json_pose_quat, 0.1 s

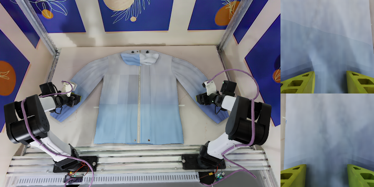R 354 -371 23, 63 24 -74, 33 -94 -2, 45. L 373 368 22, 64 -28 -71, -41 -91 0, 35. Camera -116 -7 857, 51 0 -86, -2 -100 -1
{"right": {"position": [0.354, -0.371, 0.023], "rotation": [0.069, -0.920, -0.155, -0.353], "gripper": 0.045}, "left": {"position": [0.373, 0.368, 0.022], "rotation": [0.077, 0.904, -0.194, 0.372], "gripper": 0.035}}

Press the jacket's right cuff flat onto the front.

{"right": {"position": [0.362, -0.371, 0.020], "rotation": [0.067, -0.914, -0.156, -0.370]}, "left": {"gripper": 0.000}}
